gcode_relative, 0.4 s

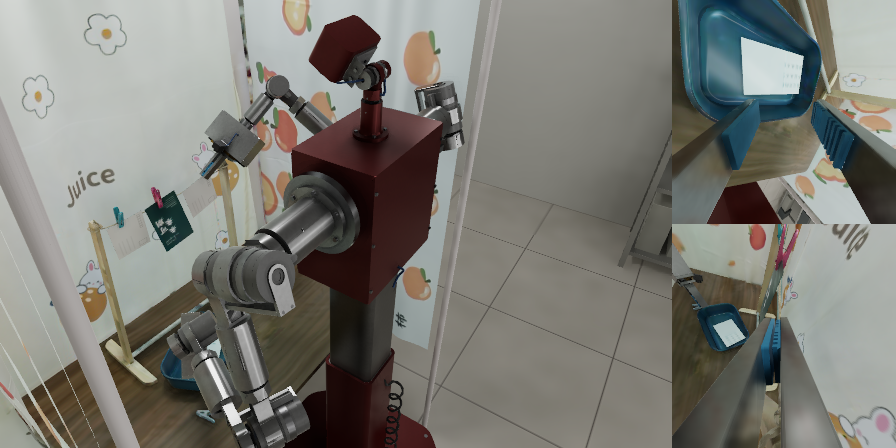R 533 -44 460, 27 73 -63, 94 -5 34, 1. L 336 218 147, 44 -51 -74, 48 -56 68, 46. Camera -437 756 1142, 46 -68 -58, -83 -56 0

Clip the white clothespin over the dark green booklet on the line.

T1 G91 G1 X3.1 Y1.8 Z1.6 A0.0 B0.0 C0.0 S0.0
T2 G91 G1 X0.0 Y0.0 Z0.0 A0.0 B0.0 C0.0 S46.4
